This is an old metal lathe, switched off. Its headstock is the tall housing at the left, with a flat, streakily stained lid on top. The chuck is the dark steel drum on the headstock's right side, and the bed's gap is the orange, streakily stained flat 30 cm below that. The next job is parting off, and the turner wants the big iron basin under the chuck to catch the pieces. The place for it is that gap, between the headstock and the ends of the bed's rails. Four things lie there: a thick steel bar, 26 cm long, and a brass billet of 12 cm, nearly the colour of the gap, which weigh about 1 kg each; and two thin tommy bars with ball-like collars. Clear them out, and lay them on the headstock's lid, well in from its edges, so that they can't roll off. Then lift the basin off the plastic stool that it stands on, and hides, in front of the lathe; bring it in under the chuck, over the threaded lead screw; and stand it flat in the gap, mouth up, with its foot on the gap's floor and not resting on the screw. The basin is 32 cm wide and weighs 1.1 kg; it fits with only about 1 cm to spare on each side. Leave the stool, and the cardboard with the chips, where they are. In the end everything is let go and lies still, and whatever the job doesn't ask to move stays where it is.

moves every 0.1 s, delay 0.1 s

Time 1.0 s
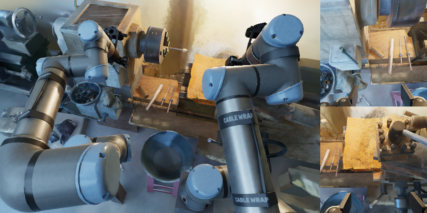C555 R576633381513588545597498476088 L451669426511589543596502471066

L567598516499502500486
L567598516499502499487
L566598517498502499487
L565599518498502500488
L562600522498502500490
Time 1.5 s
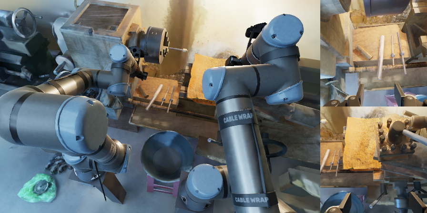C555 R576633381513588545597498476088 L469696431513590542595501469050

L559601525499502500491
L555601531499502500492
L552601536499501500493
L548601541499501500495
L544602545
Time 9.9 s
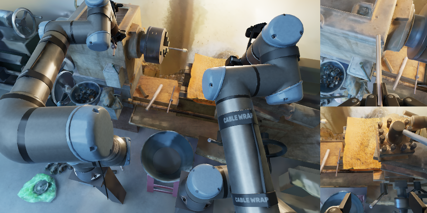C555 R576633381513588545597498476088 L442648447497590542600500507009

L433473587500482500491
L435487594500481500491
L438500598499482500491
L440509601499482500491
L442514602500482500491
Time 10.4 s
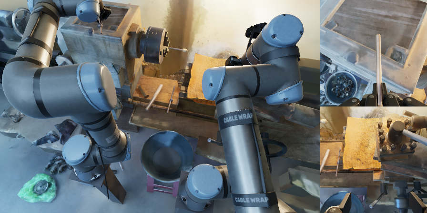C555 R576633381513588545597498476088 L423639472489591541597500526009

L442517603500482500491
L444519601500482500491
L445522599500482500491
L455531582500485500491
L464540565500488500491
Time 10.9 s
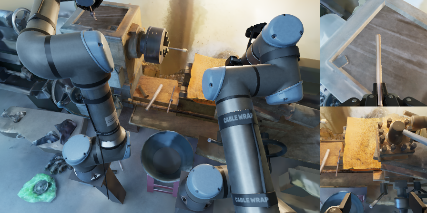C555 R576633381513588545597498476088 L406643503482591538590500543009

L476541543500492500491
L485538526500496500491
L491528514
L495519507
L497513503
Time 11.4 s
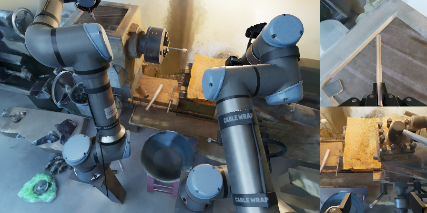C555 R576633381513588545597498476088 L399653515479590537587500550009

L498508502
L498505501
L498504501
L499503501
L499502501
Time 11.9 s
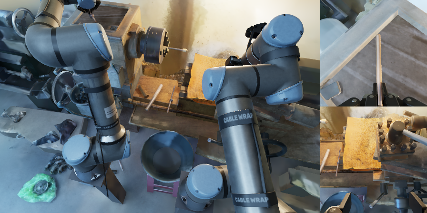C555 R576633381513588545597498476088 L399655516479591537586500550009

hold
hold
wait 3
L500504500
L500509500
L500513499
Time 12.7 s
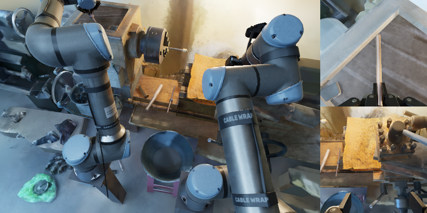C555 R576633381513588545597498476088 L399656516479591537586500550009

L500516499
L500513499
L500510499
L500506499
L500504499
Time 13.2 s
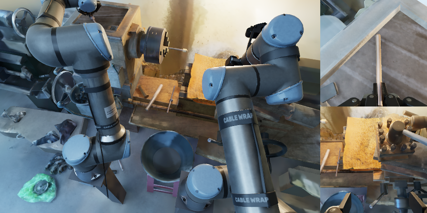C555 R576633381513588545597498476088 L399659516479591537586500550009

L500503500500499500514
L500502500500499500511
L500502500500499500511
L500501500500500500511
L501501500500500500505
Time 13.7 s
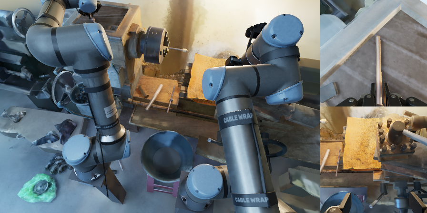C555 R576633381513588545597498476088 L398660516479591537586500551018

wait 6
L500490499
L500480498
L505461491
L509444484
L523448462502501501509
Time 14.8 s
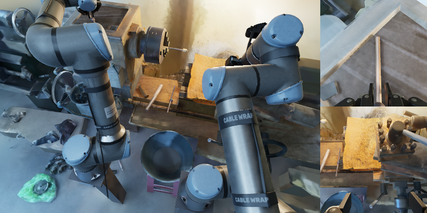C555 R576633381513588545597498476088 L399657516479591536586500551020

L534457441503501501509
L545472423504501502516
L551485411504502502516
L555494406504502502517
L557499403504502502515
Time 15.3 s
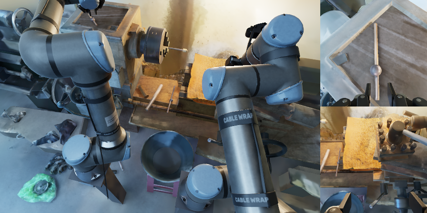C555 R576633381513588545597498476088 L410646498478589539587500550032

L559507403504502503516
L560514404505501503514
L561526409505501503513
L562536414505501504512
L562550423504501504510
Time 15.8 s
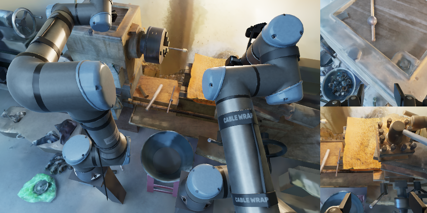C555 R576633381513588545597498476088 L428649470476587543588500548050

L561562432504501505509
L558574444504500505506
L556583454503500505500
L553590465503499505500
L550596473503499505500
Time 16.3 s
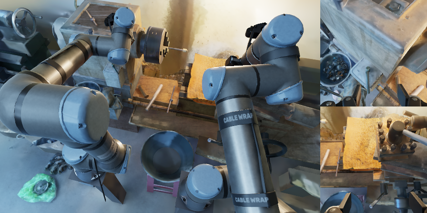C555 R576633381513588545597498476088 L444665452473584546588502547059

L548599479502499505500
L547601482502499506500
L545603487502499506500
L543605491502499505500
L539606500502499505500
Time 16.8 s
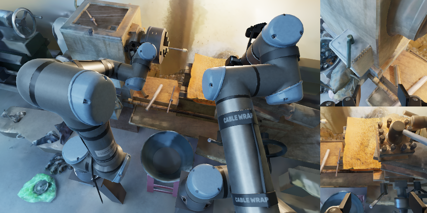C555 R576633381513588545597498476088 L460695445468582548587506548060

L535607507502499504500
L529607518501500503500
L524607526501500503500
L518604538
L513602546
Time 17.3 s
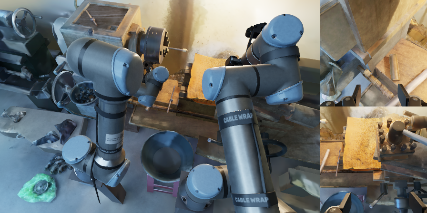C555 R576633381513588545597498476088 L470727447464579549587510549060

L508599553
L504596557
L501587554
L500578550
L500561540
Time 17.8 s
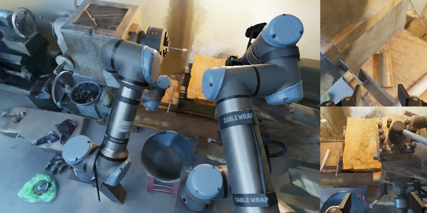C555 R576633381513588545597498476088 L474759463463579549587510549060

L499547531
L499531521
L499518513
L500510507
L500504504
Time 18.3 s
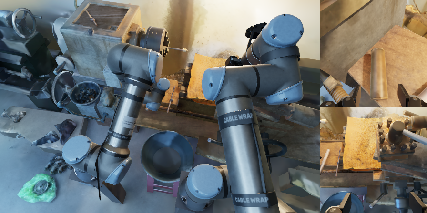C555 R576633381513588545597498476088 L474772472463579549587510549060

L500502502
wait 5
L496506505
L493513509
L489522515
L486529519
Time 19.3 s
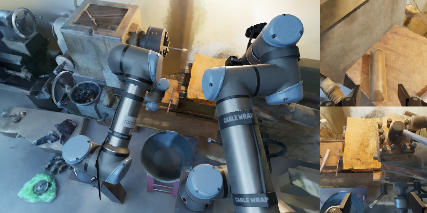C555 R576633381513588545597498476088 L473775474463579549587510549060

L484533522
L482536524
L484532521
L486528518
L490519513
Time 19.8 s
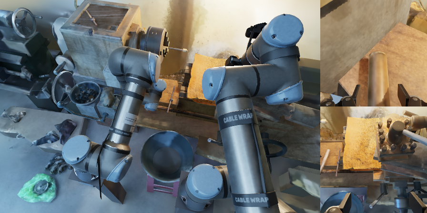C555 R576633381513588545597498476088 L468784480463579549587510549060

L494512508
L497507504
L499503502
L499502501500500500460
L500501500500500500460
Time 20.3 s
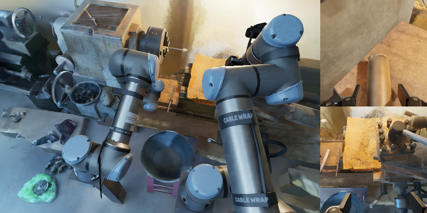C555 R576633381513588545597498476088 L466788483463579549587510549060

L500500500500500500460
hold
L500500500500500500460
L500500500500500500463
L503494496500500500463
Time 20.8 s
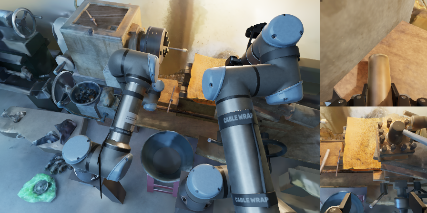C555 R576633381513588545597498476088 L466788483463579549587510549037

L505489493500500500463
L509482488
L512475485
L511473487
L510476489
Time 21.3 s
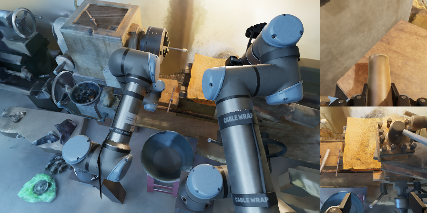C555 R576633381513588545597498476088 L468786480463579549587511549037

L507482493
L504487496
L503491498
L501494500
L501495501
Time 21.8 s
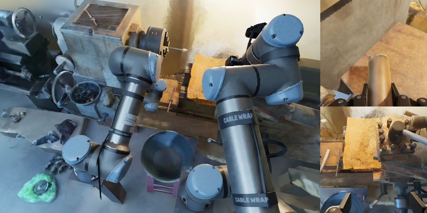C555 R576633381513588545597498476088 L470782477463579549587511549037

L501496501
L500496501
L500497501
hold
hold
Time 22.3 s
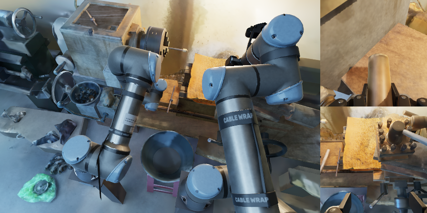C555 R576633381513588545597498476088 L470781478463579549587510549037

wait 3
L501493494
L501484488500501500490
L502467475
L503452465500502500490
L504435453
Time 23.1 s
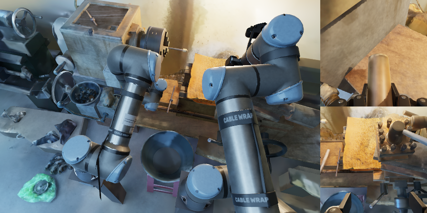C555 R576633381513588545597498476088 L470777475463579549587510549037

L504423444500503500490
L503414438
L502409436
L499405438500503500490
L496402442
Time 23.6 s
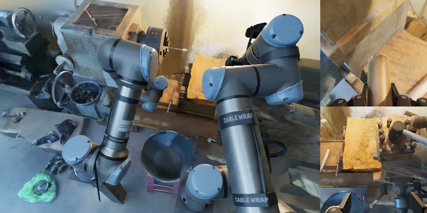C555 R576633381513588545597498476088 L471753459464579550588510547037

L491398449501503499490
L487395456
L482393465
L478392473501502498490
L472392483501502498490
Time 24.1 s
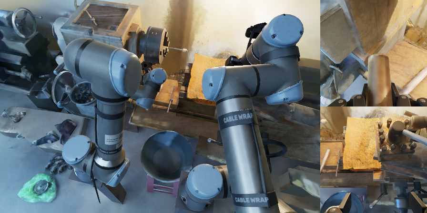C555 R576633381513588545597498476088 L469722445466578552589509544037

L468391491501502497490
L465392498501502497490
L463391503501501497490
L462391507501501497490
L461391509501501497490
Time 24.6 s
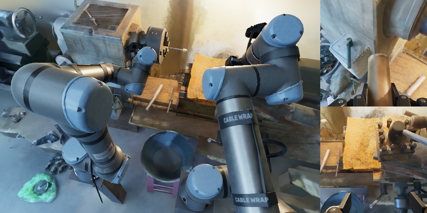C555 R576633381513588545597498476088 L461692443469579553590506543037

L460392515501501497490
L459393521501502497490
L459399535501502497490
L460406548501502497490
L463422566501501497490
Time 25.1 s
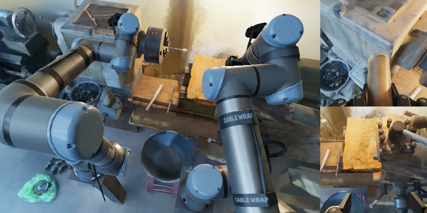C555 R576633381513588545597498476088 L449660447472579555591503542037

L465436581
L470458595501501498490
L475475605
L479491610
L483502614
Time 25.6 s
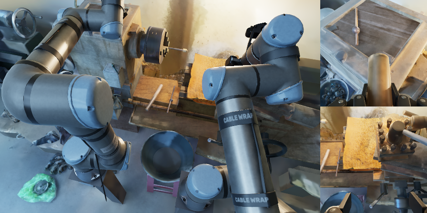C555 R576633381513588545597498476088 L438639473475579556591500541037

L485509615
L486513616
L487516615500501500490
L487518614
L489529597
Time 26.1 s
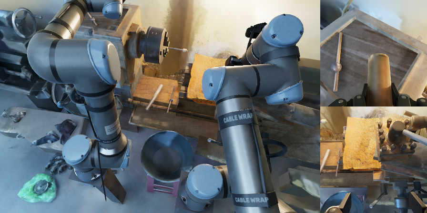C555 R576633381513588545597498476088 L434640504475579556591500541037

L491539580
L494545554
L496548535
L498543520
L499538511
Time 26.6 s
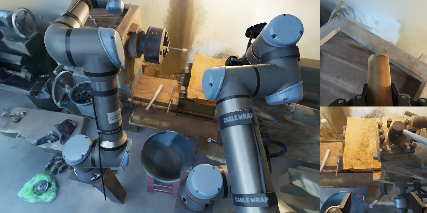C555 R576633381513588545597498476088 L431651529475579557592500540037

L500529505
L500519502
L500512501
L500507501
L500505501499501500514
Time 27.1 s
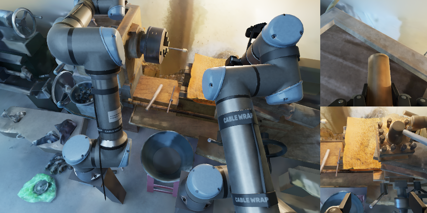C555 R576633381513588545597498476088 L431658531475579557592500540037

L500504501499501500512
L500503501500501500512
L500502501500500500512
L500501500500500500510
L500502500
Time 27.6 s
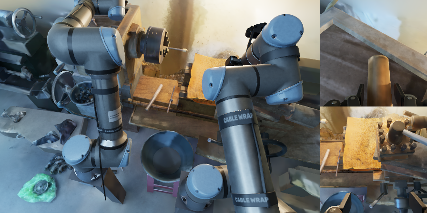C555 R576633381513588545597498476088 L431659531476579557592500539050

L500502500
hold
hold
hold
hold
hold
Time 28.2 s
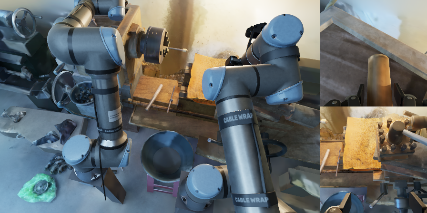C555 R576633381513588545597498476088 L431659531476579556592500540049

L500488499
L501477498
L503459488499501500500
L504442477499502499500
L507449450497505499500
L509460425495508498500
L509477404493510498500
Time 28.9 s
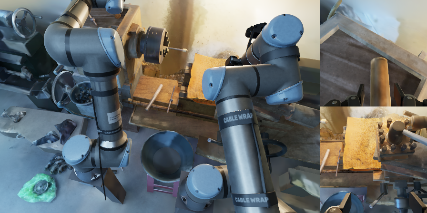C555 R576633381513588545597498476088 L432649526477580555592500538049

L510490391492512498500
L510498384491512498494
L511503381491513498494
L513510381491514498492
L516517382491515497490
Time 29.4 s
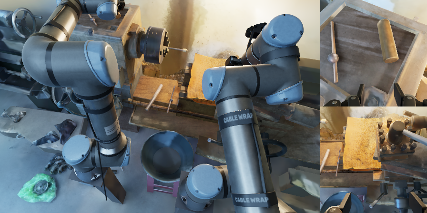C555 R576633381513588545597498476088 L434645498484584551596501528049

L522531387492517498500
L527543393492518498500
L534559406493520498500
L539572417494521499500
L545584435496521499500
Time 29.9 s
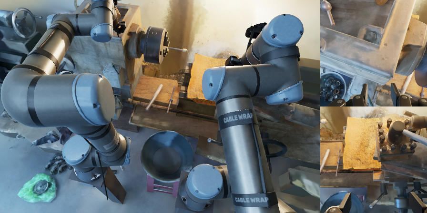C555 R576633381513588545597498476088 L440653464494589545599501512039

L548593449497522499500
L550599462499521500500
L551603471499521500500
L551606477500521500500
L552607481500521500500
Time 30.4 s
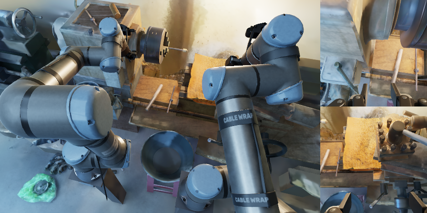C555 R576633381513588545597498476088 L455683447505591542599500488039

L550608486500520500500
L549609490500519500500
L546610497500516500500
L543611503500514500500
L539612511500511500500
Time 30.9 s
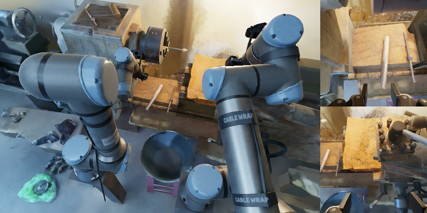C555 R576633381513588545597498476088 L469712444513591540595500470039

L535612518500509500500
L531611526500507500500
L527609533501505500500
L523600533
L520591533
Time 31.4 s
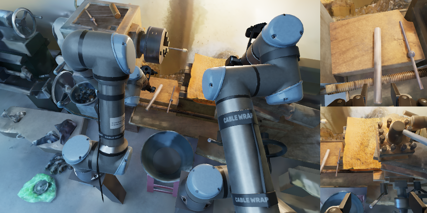C555 R576633381513588545597498476088 L479745450517591538592500460039

L515572526
L511555521
L507536513
L504521508
L503511504
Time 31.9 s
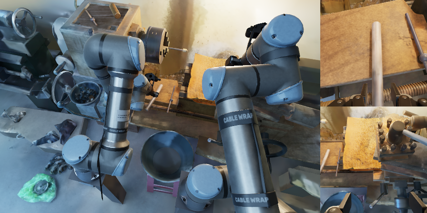C555 R576633381513588545597498476088 L484769458517591538591500459039

L502505502
L501502501
hold
hold
hold
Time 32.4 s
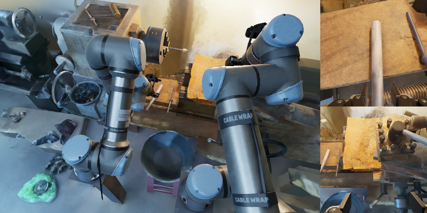C555 R576633381513588545597498476088 L485772459517591539591500459039

hold
L501507503
L503515506
L505525511
L506533514
L507538516
L507541517
L506537515
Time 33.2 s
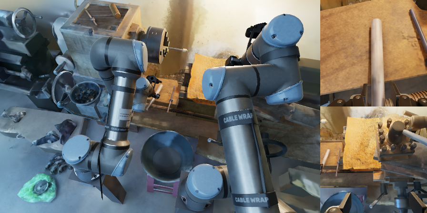C555 R576633381513588545597498476088 L486778462517591539591500459039

L505533513
L504523509
L502515506
L501508503
L501504502
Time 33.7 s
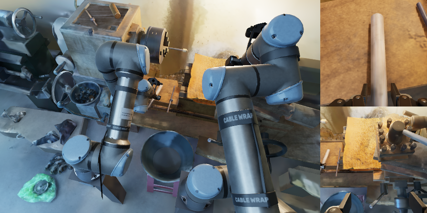C555 R576633381513588545597498476088 L488787466517591539591500459039

L500502501499499500461
L500501501499499500461
L500501500499500500461
hold
L500500500500500500473
